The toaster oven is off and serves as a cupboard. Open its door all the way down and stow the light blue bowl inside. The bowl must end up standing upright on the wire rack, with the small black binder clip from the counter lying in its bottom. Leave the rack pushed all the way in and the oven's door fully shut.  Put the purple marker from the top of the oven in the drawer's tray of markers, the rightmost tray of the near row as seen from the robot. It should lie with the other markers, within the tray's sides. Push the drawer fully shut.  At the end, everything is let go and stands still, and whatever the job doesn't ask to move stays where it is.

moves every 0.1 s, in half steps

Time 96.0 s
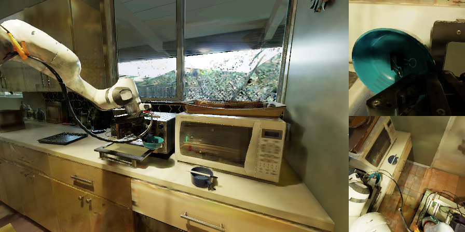C510 R456566438524597506408520534004e379472336

R446420571505506493496
R454436571507506493496
R482452555507506493496
R484460559505506491496
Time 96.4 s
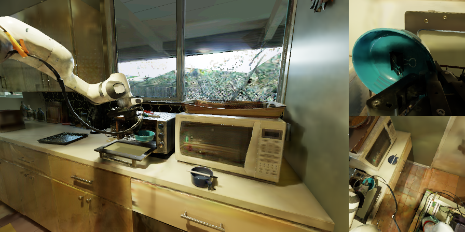C510 R444561445523597506408520534004e376471336

R481468565505506491496
R473472577505506491496
R488474569504506489496
R488476572504506489496
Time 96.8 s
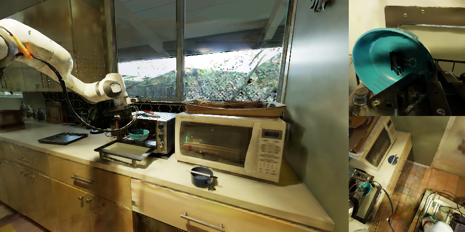C510 R435561452522597506408519534004e376472339

R487476577504506489496
R478476586506506489496
R493474574506506489496
R489476576506506489496
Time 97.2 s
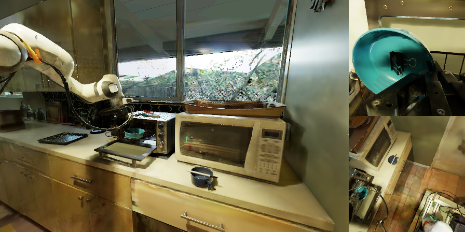C510 R427561459522597506408519534004e376473343

R487476579504506489496
R482476584506506489496
R489476576506506489496
R494476572506506489496
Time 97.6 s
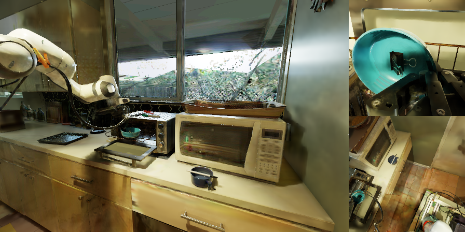C510 R419562466522597506408519533004e377475347

R504476566506508489496
R507474564506508489496
R511474561507508491496
R514474557507506491496
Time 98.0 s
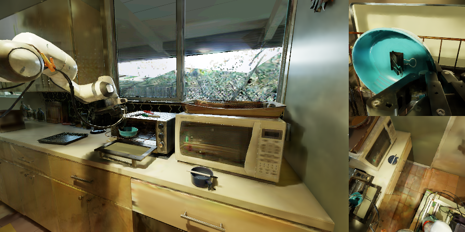C510 R414562471522597505408519534004e378477350

R518476552507506491496
R521476547508506489496
R521476545508506489496
R521474545508506489496
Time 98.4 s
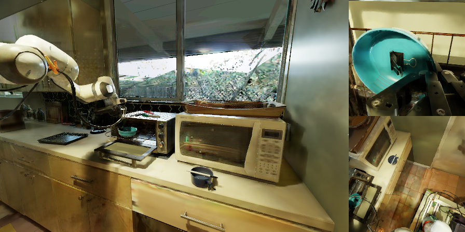C510 R412563473522597505408519534004e378478352

R519474546506506489496
R524472541506506489496
R528474538509508491496
R531474534509508491496
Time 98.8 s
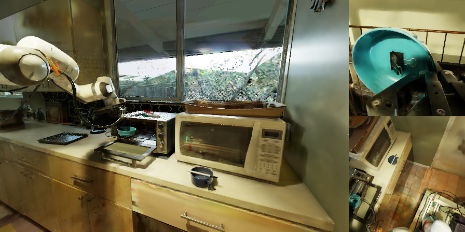C510 R410563475522597505408520534004e378479354

R533474532509506491496
R533474532508506489496
R533472532508506489496
R528478526507506491496
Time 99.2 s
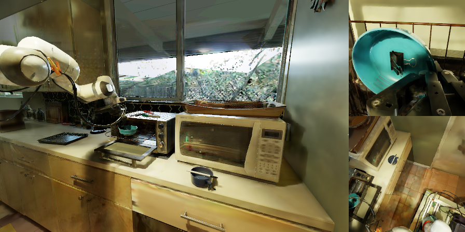C510 R413561477525596506409522536004e379479354

R519486519505504495496
R510494513
R505498505
hold
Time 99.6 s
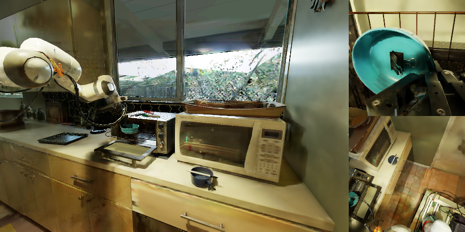C510 R415559479527596508410522538004e379480356

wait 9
R500508500
R500516502
R501520504
R503524506
R503526506
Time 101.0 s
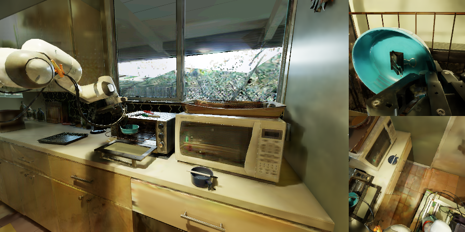C510 R415561479527596507410522537004e380480356

R503528506
R503524506
R501520506
R503518506
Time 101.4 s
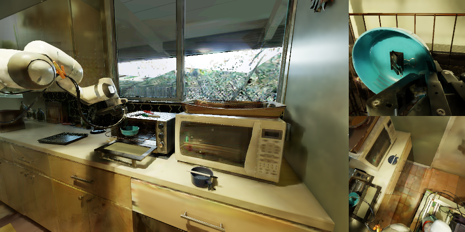C510 R415563479527596506410523537004e380481357

R503514504
R503510504
R503510504
R503508504
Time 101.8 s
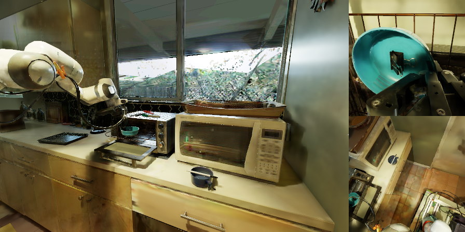C510 R415564479527596507410523537004e380481357

R503508504502500500524
R503508504502500500524
R502504502502500500522
R500502502500500500513
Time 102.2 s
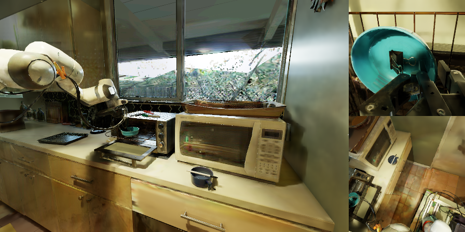C510 R415565480527596508410522537026e380481357

hold
hold
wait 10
R487454496
R475410492
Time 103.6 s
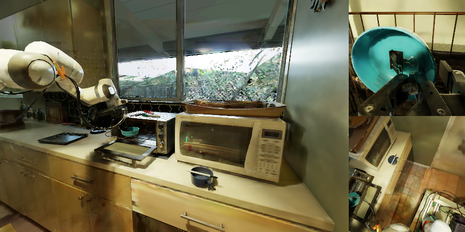C510 R415563480527596507410523537028e380481356

R464414465500500500472
R458434435500498502472
R454464408501498504475
R465488416499498504485
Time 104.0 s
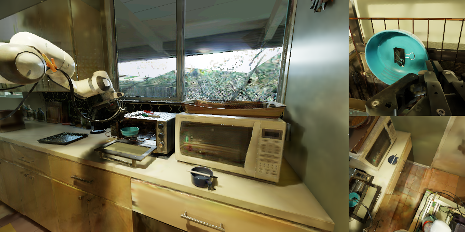C510 R410553475528596507411524538003e376477351

R466502406498498502493
R467510400
R464514392
R470538405510500497500
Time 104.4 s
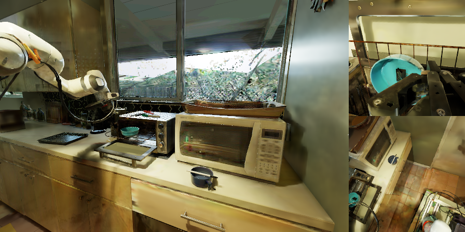C510 R406554464529596505411525538000e371473343

R476562423516502487500
R482578436520504483500
R493592453521504477500
R497594468523506474500
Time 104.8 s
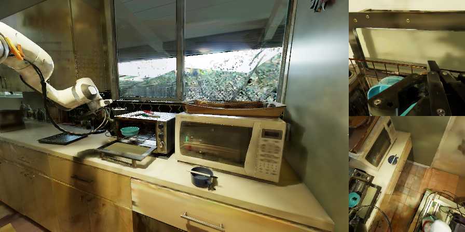C510 R404565458538592512414530542000e368471336

R499576478519504481500
R504548501518502487500
R514524524517500493500
R521508545518500495500
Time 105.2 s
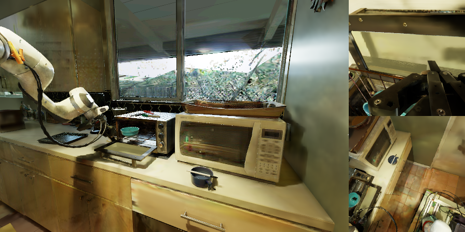C510 R406573459545587519418533546000e368471337

R523506557518498495500
R526506577521498495500
R530506591525498494500
R524504579522498497500
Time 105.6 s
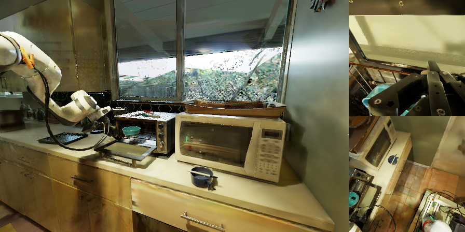C510 R409574467549583526419533549000e371472342

R527502589524498496500
R532498596527498494500
R528496583524496496500
R529496589526496496500
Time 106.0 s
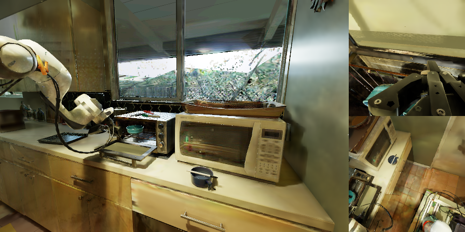C510 R413575477552578534421530553000e375475348

R532494596527496494500
R524492583523496495500
R521492574516498498500
R516490566512496500500
